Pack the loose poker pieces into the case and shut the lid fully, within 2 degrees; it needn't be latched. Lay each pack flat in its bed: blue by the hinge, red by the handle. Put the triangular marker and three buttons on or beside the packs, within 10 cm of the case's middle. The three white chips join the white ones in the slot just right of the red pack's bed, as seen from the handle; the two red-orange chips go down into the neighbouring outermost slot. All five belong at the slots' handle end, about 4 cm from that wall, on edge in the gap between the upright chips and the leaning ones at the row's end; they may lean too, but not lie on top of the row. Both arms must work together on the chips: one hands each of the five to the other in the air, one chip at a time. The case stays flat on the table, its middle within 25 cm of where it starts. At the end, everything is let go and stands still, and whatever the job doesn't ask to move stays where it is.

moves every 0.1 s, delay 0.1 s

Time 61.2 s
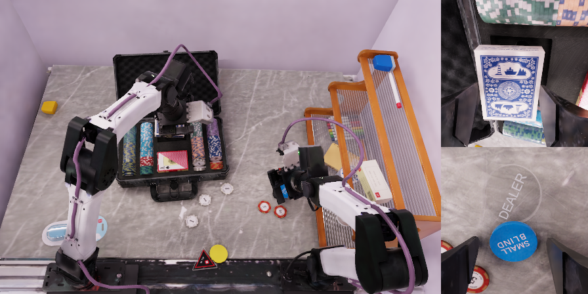C559 R560731356476582552590498543074 L473714399521595523505522403065

R500503499 L500513497498498500490
R500503498 L500509498
R500503498 L500506499
R501504498 L501504500
R501503497 L500504499
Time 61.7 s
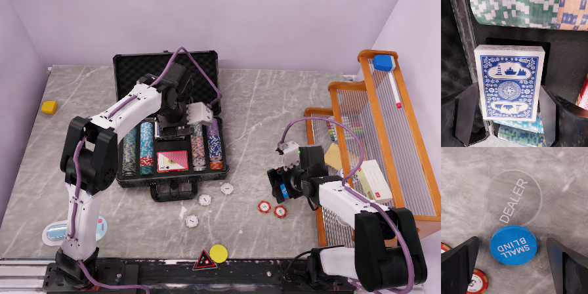C559 R560731357475581553589498545074 L473716398521595522508521403065

R501503497 L500504499
R501503496 L500503499
R501503497 L500503499
R502503497 L500503499
R501503497 L500503499
R501503496 L500503499
R501503496 L499503499
R501503497
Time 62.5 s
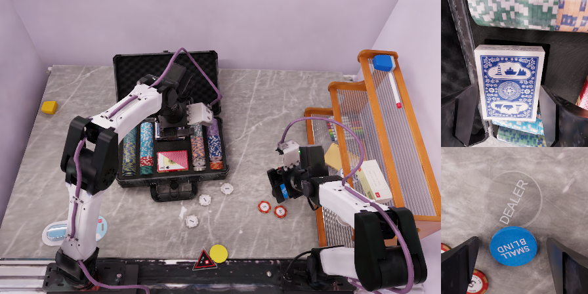C559 R560731357474581553589499545074 L473717398521595522508521402065

R501503497
R501503496
R502503496498501499461 L503501497
R502504496498501499461 L507501494
R502504496498501499472 L510502491
